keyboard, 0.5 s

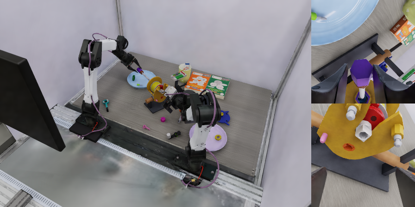R 77 873 971, -61 14 78, 62 -53 58, 86. L -115 870 1246, 59 78 20, 67 -61 43, 27. Camera 1006, 0 69 73, 100 0 0

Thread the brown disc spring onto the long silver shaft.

L> d5 s5 x27
